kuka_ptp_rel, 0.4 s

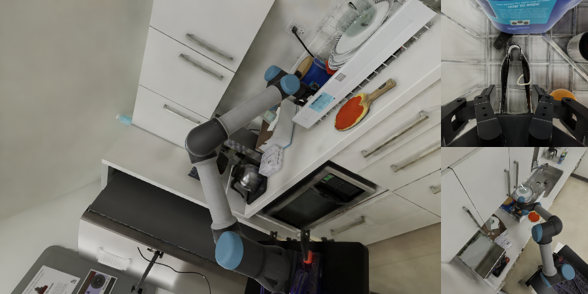R joints -201 -42 74 -127 -79 -33, 780 -111 48, 14 14 -98, 22 -97 -11, 50. Camera -83 -782 539, 49 86 -15, 31 -33 -89

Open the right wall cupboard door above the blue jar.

PTP_REL {A1 -0.98, A2 -7.12, A3 0.06, A4 6.92, A5 0.12, A6 -0.81}
GRIP(50.5)
